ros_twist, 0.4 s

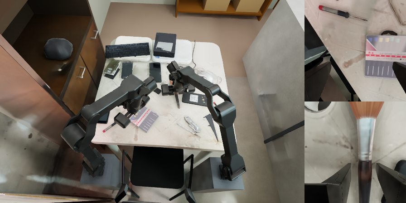R 431 -83 13, 19 2 -98, 16 -99 1, 33. L 221 151 136, -1 18 -98, 84 -54 -11, 86. Camera -116 45 866, 50 1 -87, 3 -100 0

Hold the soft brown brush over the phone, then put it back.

right_twist: {linear: {x: -0.017, y: -0.010, z: 0.081}, angular: {x: 0.00, y: -0.01, z: 0.00}}
right_gripper: {position: 0.034}
left_twist: {linear: {x: 0.000, y: 0.000, z: 0.000}, angular: {x: 0.00, y: 0.00, z: 0.00}}
left_gripper: {position: 0.086}
